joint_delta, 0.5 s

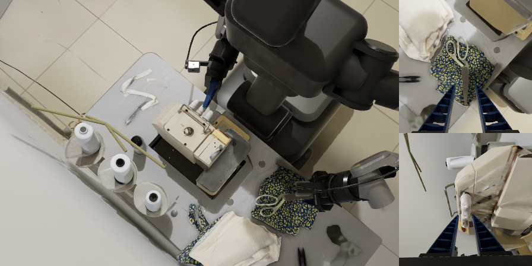R joints 50 -22 29 -111 -2 -40 -9, 199 -102 179, 95 32 0, 0 -1 -100, 29. L joints 40 75 9 -131 -105 -44 -59, 206 325 115, 29 -31 -90, -73 -68 0, 39. Camera 533 153 1410, -20 -17 -97, -64 77 0

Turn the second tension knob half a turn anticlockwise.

R459442552509363484741499 L500500500500500500500501
